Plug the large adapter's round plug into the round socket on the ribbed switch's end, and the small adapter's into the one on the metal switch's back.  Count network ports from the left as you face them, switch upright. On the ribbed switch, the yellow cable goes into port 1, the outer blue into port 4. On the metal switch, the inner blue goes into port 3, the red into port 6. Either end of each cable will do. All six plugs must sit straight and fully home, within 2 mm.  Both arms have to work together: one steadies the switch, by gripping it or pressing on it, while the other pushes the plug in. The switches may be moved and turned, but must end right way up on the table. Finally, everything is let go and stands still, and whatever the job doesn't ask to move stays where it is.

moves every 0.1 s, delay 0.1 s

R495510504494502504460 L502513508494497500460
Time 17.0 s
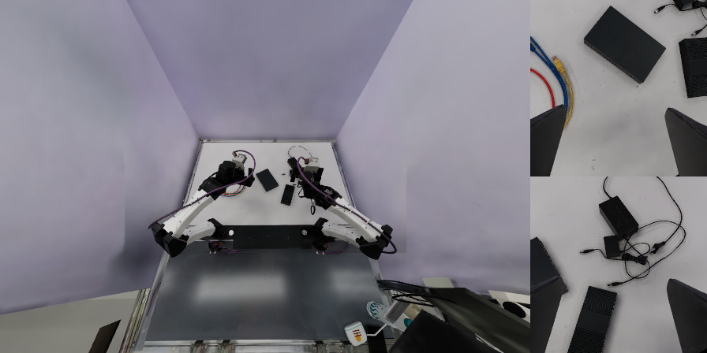C559 R549676360504535593600502494090 L472682359545554571589483457091

R490521509487504507460 L503526516488494500460
R490521509487504508460 L504527517488494500460
R487523511485505511460 L504528521486492498460
R486525509483505513460 L505523521486491496460
R488513507488505514467 L506515519489492495466
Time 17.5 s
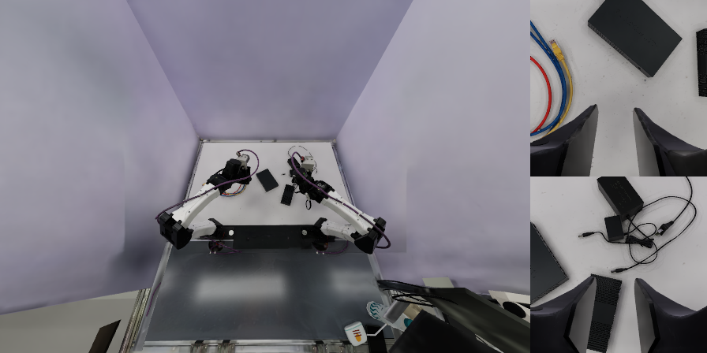C559 R546686362506550586599503491022 L472693363539566565592481465023

R486515509486506514488 L508517523488491495487
R484520509484506515500 L509517524488491494500
R486516508487506513500 L509510522490492494500
R485520509485507513500 L508516524488491495500
R484521508484507514500 L509518524487490495500
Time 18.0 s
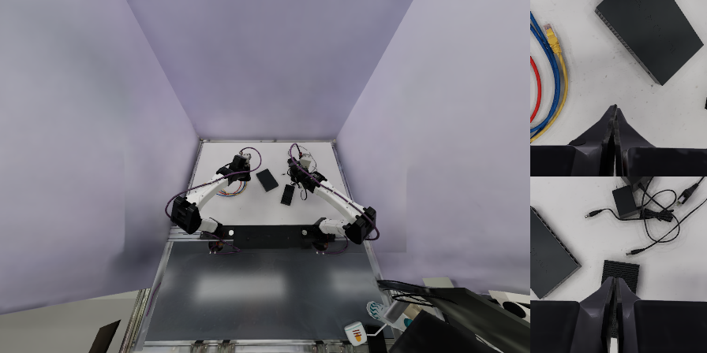C559 R542694366505567574598512482000 L473706370532577555595476479000

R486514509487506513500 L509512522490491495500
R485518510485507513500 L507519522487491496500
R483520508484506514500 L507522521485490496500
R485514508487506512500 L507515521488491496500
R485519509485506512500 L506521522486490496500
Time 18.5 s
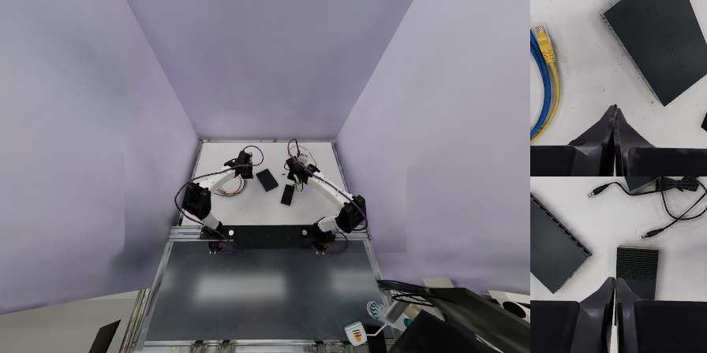C559 R537703369502581559594519472000 L476716378528585545596472492000

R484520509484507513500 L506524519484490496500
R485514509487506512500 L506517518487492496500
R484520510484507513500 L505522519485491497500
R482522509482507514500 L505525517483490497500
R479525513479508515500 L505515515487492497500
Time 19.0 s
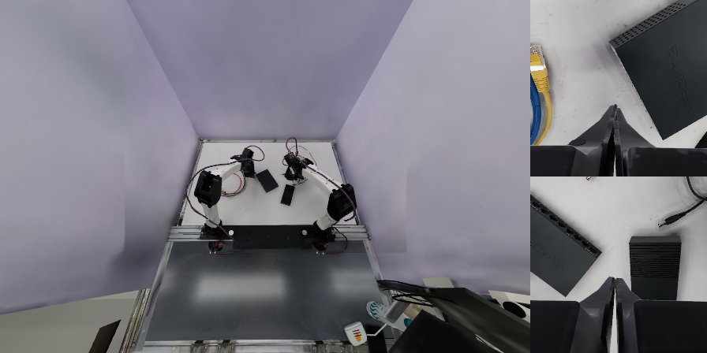C559 R533713372495591542589523461000 L477727385525591532596472507000

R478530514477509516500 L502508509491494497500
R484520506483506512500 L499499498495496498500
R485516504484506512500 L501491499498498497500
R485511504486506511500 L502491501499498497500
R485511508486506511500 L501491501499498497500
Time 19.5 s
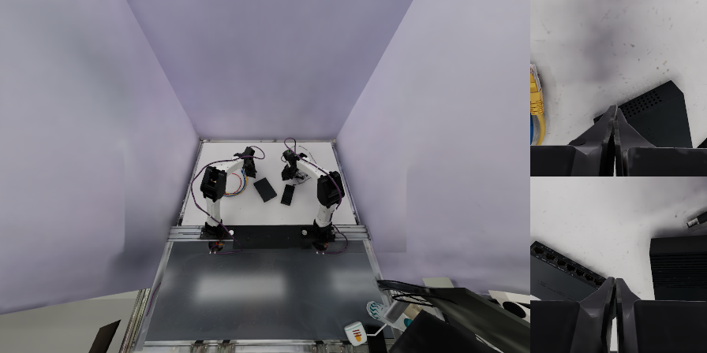C559 R527723376485597521583524449000 L478733387524594525595472514000

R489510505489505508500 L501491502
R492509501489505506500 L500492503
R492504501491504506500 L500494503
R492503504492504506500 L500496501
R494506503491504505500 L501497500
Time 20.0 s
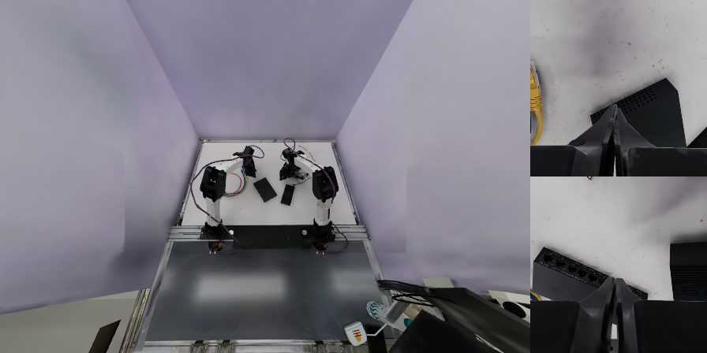C559 R524728378479597510579523443000 L478731388525594525594470516000

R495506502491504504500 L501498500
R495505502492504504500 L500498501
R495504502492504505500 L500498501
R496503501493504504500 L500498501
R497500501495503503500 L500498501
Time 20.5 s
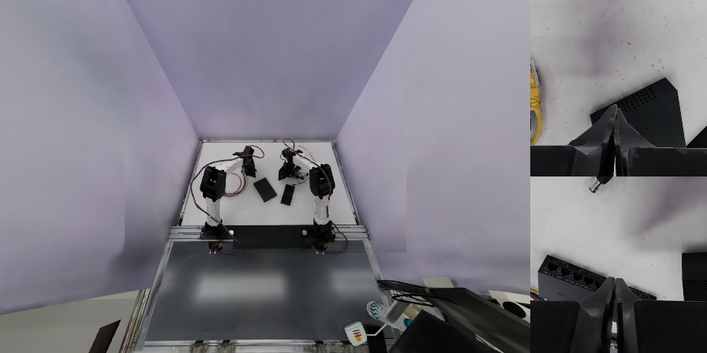C559 R522732380475597504576522440000 L478731388525594524594470516000

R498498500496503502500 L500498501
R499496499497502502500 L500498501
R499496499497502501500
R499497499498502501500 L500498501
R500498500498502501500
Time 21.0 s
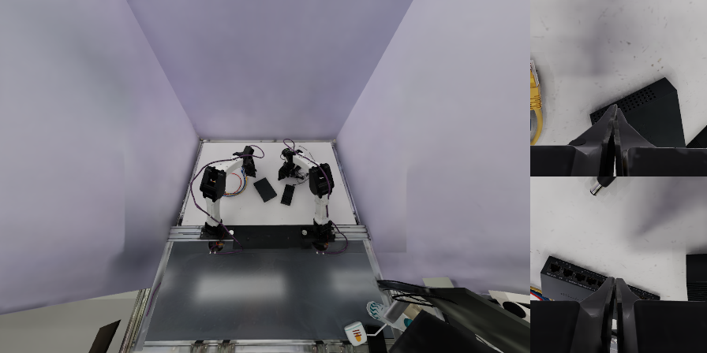C559 R521732380473596502575522438000 L478731388525594525594470516000

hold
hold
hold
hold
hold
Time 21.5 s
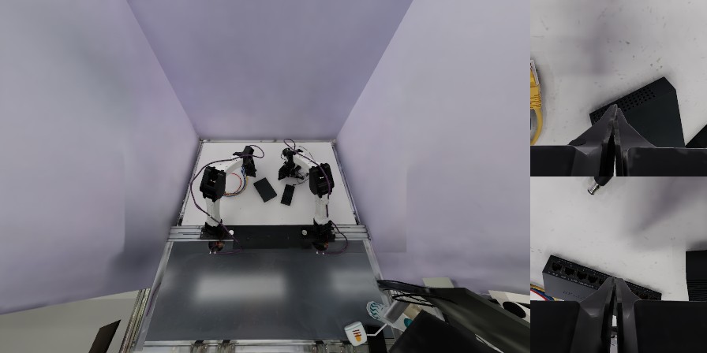C559 R521731380472596501574522436000 L478730388526593525594470516000

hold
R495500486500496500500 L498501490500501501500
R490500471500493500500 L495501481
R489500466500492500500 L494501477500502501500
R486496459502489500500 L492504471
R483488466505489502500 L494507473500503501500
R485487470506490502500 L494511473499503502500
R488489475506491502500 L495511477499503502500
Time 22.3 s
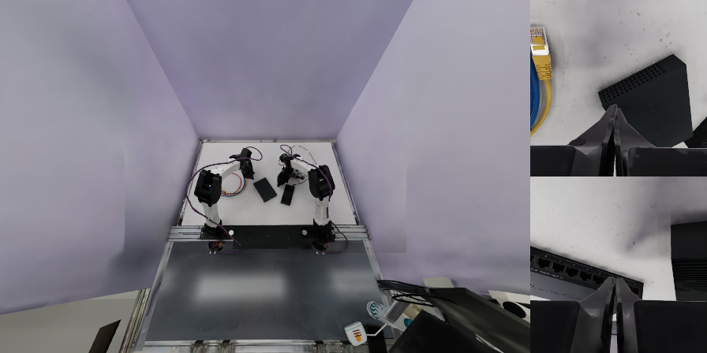C559 R519734367475597493579517441000 L475728381526593526594469515000

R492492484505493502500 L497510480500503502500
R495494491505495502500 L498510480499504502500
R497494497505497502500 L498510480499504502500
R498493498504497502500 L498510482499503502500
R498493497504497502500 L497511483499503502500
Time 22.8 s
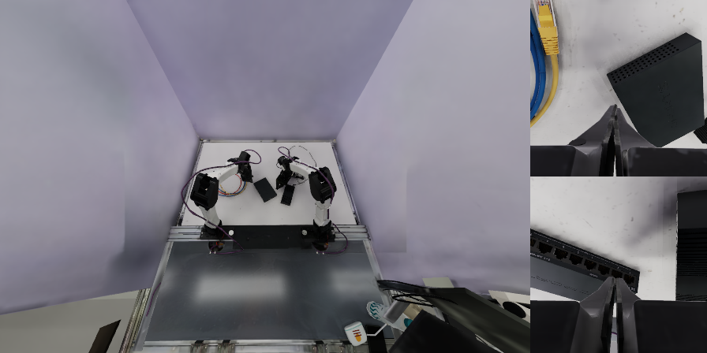C559 R517733363475596494581518444000 L474728375526593526594469514000

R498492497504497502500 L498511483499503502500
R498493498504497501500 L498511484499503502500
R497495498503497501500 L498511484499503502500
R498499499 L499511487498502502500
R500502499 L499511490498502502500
